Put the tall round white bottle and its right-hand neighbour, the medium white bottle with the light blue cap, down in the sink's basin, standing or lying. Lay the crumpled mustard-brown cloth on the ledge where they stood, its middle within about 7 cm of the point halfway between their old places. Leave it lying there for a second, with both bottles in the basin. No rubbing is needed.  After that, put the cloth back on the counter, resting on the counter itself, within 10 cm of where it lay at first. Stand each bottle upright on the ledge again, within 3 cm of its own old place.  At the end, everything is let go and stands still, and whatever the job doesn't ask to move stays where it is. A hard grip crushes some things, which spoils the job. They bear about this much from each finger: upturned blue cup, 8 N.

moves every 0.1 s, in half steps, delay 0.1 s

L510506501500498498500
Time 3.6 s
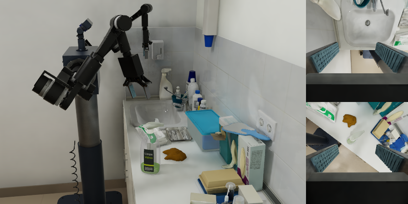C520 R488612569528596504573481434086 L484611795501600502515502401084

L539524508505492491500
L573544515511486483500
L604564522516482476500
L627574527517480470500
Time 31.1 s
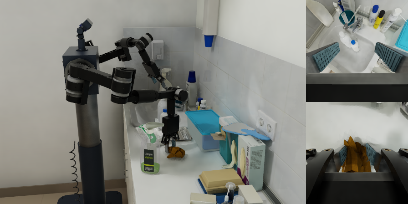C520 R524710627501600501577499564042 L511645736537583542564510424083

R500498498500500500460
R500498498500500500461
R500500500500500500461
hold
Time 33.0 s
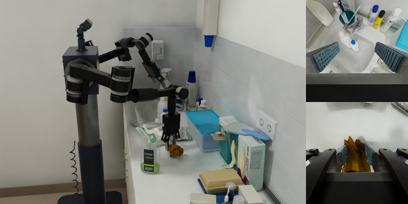C520 R525705626500600502587499549038 L511645736537583542564510424083

R509444495506548499490
R509438495508550501490
R509434497508552501490
R509432497508552501490
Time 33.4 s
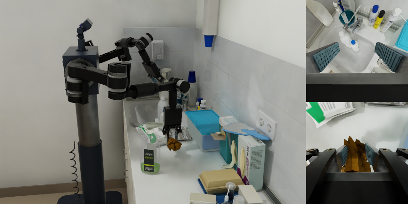C520 R527694625501600506599498514038 L511645736537583542564510424083

R505434497510550503490
R503436496510550503490
R500440498510546503490
R500446498508540503490
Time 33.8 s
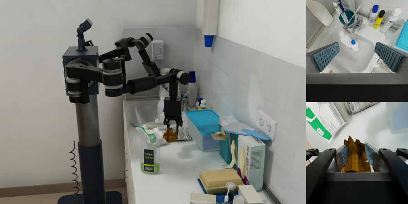C520 R528680624502599512597501475038 L511645736537583542564510424083

R500452498508536503490
R498460500506530503490
R498470500504522503490
R498482500504512503490
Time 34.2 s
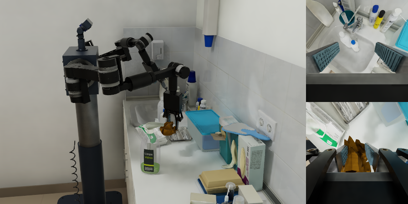C520 R527671624503599516588505452038 L511645736537583542564510424083

R500494500
hold
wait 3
R501498504
R504496515502508500490
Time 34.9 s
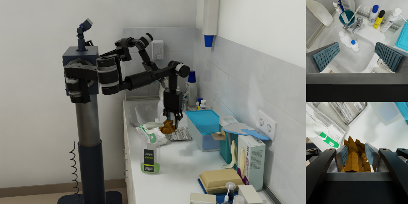C520 R527670624503598517586506449038 L511645736537583542564510424083

R509492532506518503490
R513488546509524505490
R515484561511530508490
R517480573513536508490
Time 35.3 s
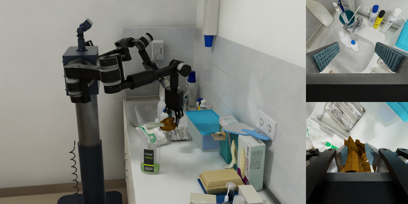C520 R529668631503598521576512437038 L511645736537583542564510424083

R517476586515540510490
R517472591514542512490
R516472595516544515490
R513470599518546517490
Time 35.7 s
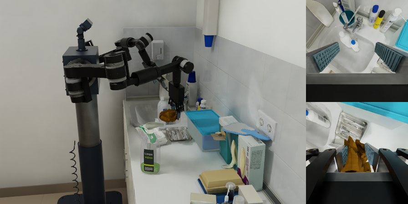C520 R533663648503595531551525418038 L511645736537583542564510424083

R511468601517546519490
R507468600515544520490
R506468596515542520490
R503470589513540520490
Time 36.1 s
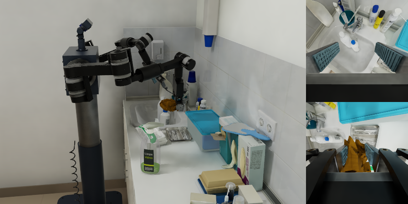C520 R535656669502591541514540410038 L511645736537583542564510424083

R500472581513536520490
R497474570512528516490
R498480556508524513490
R498486542506518511490
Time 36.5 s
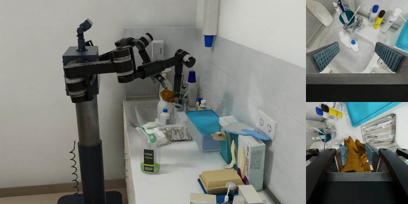C520 R535651684501588548485548414038 L511645736537583542564510424083

R498490524503510507490
R500496510
hold
hold
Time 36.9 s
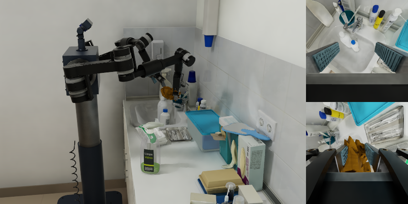C520 R535649689501587550478549416038 L511645736537583542564510424083

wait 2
L503498490500506500500
L512492461496526499500
L518484424492550497500
L514474395491566493500
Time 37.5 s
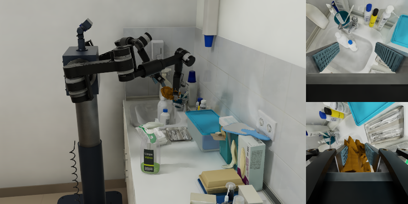C520 R535649689501587550478549416038 L513644729543583535553508416083

L500468377492576489500
L483464374492576487500
L469464384494568487500
L463470407496556489500
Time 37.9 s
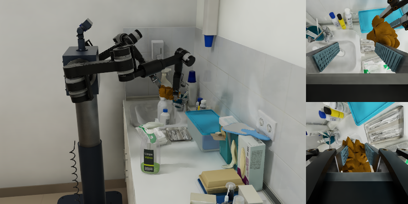C520 R535649689501587550478549416038 L511638704559580502502501400083

L472482443497534493500
L491492480498512498500
L499498496
hold
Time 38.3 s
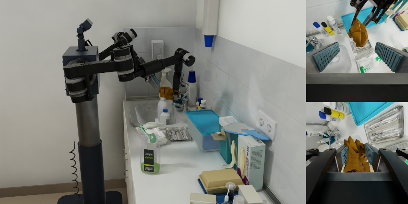C520 R535649689501587550478549416038 L507635694561578487480500402083

hold
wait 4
L505504497501494496500
L514510486500484488500
L513510480498484486500
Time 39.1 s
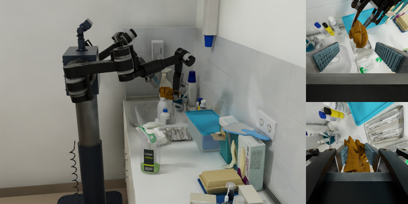C520 R535649689501587550478549416038 L508635694564576490484500401083

L504504486499494492500
L501500496
hold
hold
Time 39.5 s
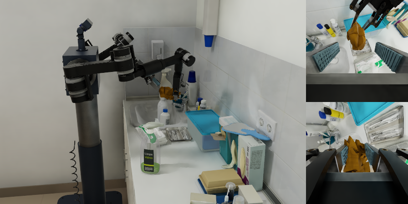C520 R535649689501587550478549416038 L509636691568573492489500401083

hold
L517514496
L546542491
L550550489
L523528493
L505508497
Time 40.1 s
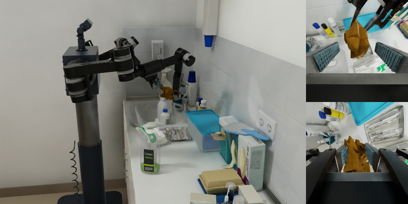C520 R535649689501587550478549416038 L517643690568573493490500401083

hold
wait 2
L500498500500500500493
L500498500500500500493
L500500500500500500486
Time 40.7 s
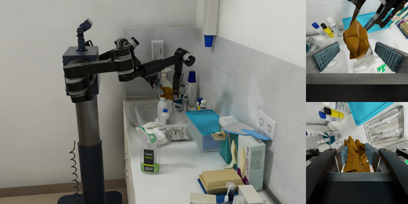C520 R535649689501587550478549416038 L517643690568573493490500401079

L500500500502500500486
L500500500500500500486
L500500500500500500486
L500500502500500502486
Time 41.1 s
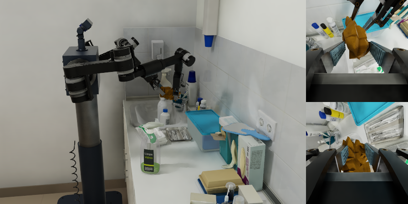C520 R535649689501587550478549416038 L517643690568573493489500401057

L500500500500500500486
L500500500500500500486
L500500500500500500486
L500500500500500500486
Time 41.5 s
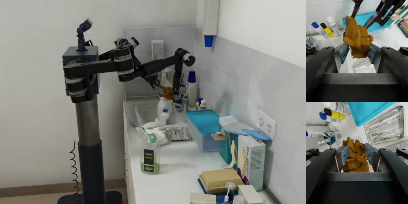C520 R536649689501586550477549416038 L516643690567573493489500401037

L502500500500500500486
L500500500500500500493
L500500500500500500493
L500500500500500500493
